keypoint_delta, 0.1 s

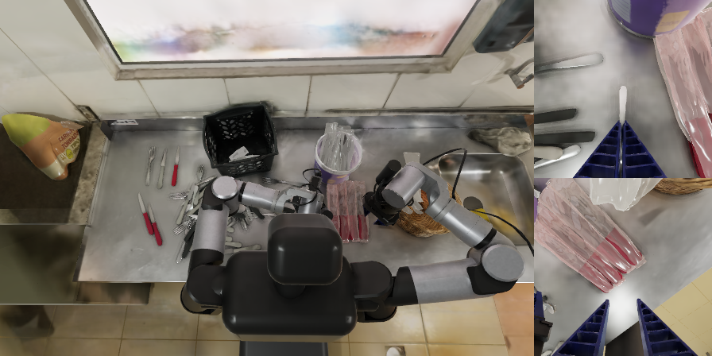R 339 1037 285, -1 100 0, 70 0 -71, 35. L 145 1158 380, 13 90 42, 95 0 -31, 5. Camera 1219, -2 92 39, 100 2 0

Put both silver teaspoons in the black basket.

R500500500497500503503500497 L477447532504495507514495505
